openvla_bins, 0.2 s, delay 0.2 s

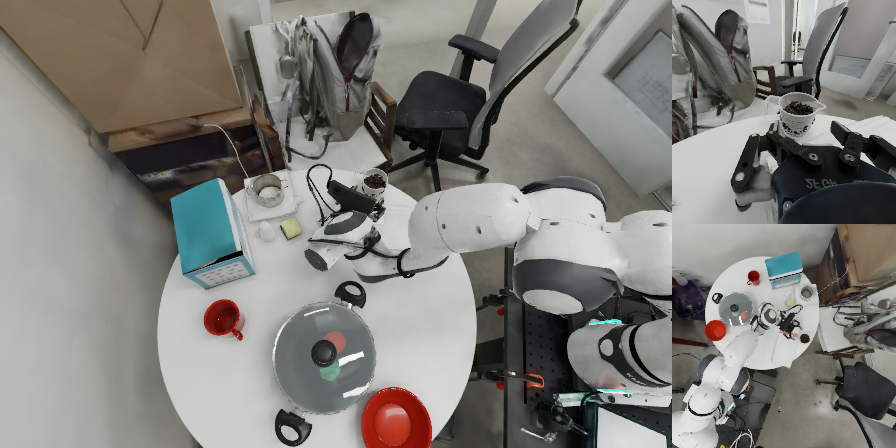R 105 -97 978, 45 -55 70, 87 43 -22, 88. Camera 903, 1 -46 -89

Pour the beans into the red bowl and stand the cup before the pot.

133 122 135 128 128 128 255
